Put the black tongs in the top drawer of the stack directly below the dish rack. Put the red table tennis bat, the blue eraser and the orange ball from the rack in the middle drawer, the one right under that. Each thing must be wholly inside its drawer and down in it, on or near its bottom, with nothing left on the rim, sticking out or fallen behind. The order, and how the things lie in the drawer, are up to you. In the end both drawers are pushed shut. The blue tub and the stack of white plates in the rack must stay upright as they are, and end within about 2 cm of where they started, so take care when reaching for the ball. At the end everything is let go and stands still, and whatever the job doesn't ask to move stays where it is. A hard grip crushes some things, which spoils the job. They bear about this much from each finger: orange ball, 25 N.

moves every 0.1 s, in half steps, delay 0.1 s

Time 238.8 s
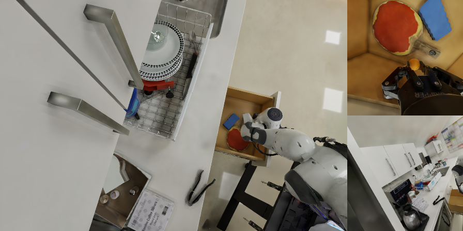C578 R631819303510599497489504599038e616659243

R484524502
R487524498
R488524497
R489524498e523518506
R489518498e522510507
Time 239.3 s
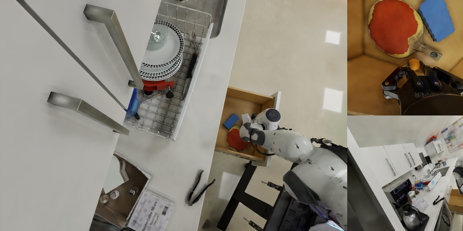C578 R630823303509600498489503599038e617663242

R489512498
R488506499
R487502498
R485500497
R489500498
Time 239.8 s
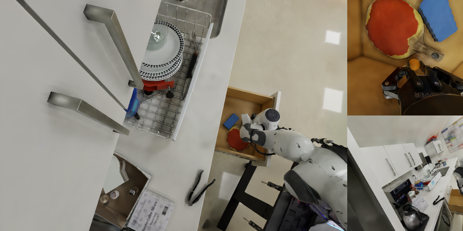C578 R630825303509600498490503599038e619665243

R494498498
hold
R500496500
R501496498
R501494498
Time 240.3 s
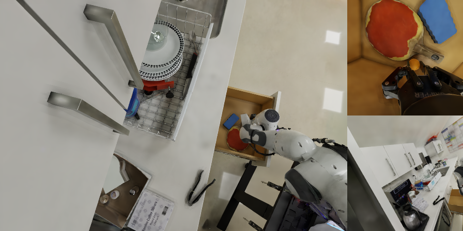C578 R629825303508600498491502600038e620665243

R499494497
R499496497
R501496496
R502496497
R503498495
R503498495
R503498495
hold
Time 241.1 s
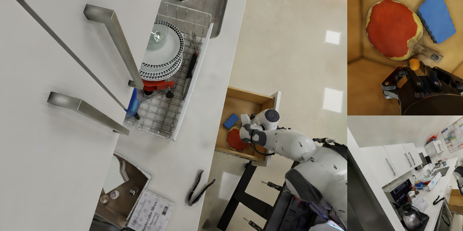C578 R629825303508600498491502600038e620665243

hold
hold
hold
hold
hold
R499500502500498500513
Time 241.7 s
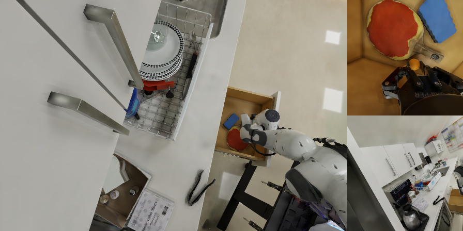C578 R629825303508600498491503600038e619664243

R499500502500498500513
R499500502500498500511
hold
hold
hold
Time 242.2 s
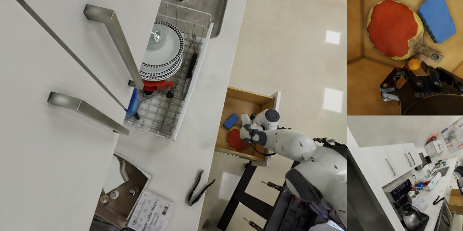C578 R629824303508600498491503600052e619664243

hold
hold
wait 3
R500452500
R500402500
R501358498
